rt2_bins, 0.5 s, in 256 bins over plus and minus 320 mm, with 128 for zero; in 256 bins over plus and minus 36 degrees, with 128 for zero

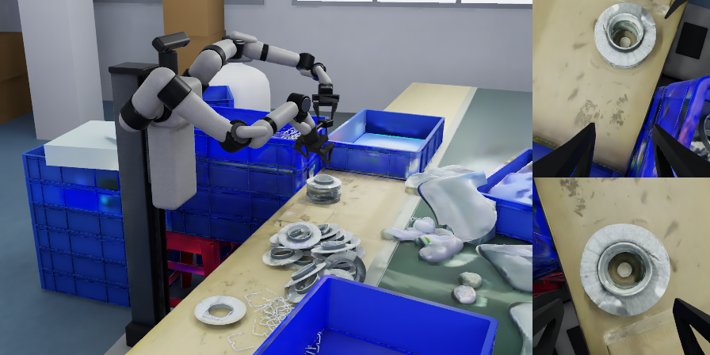R 402 281 145, 16 43 -89, 93 -36 -1, 88. L 379 457 238, 13 -45 -88, -96 -28 0, 44. Camera 921 -1651 801, -32 88 -34, 94 35 0

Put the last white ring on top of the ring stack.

0 128 128 128 128 128 128 0 128 128 128 128 128 128 127
